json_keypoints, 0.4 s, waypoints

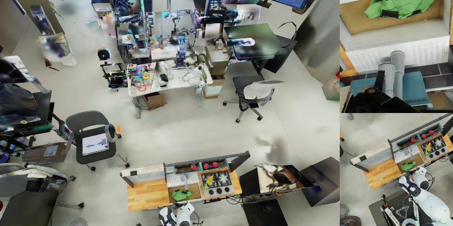R 486 -239 246, 45 -6 -89, 15 99 0, 84. Camera 420 -136 1851, 50 -5 -86, -9 -100 0
{"arm": {"points": [432.6, -231.8, 353.3, 478.5, -291.1, 246.0, 493.9, -187.8, 246.3]}}

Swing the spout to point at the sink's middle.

{"done": true}
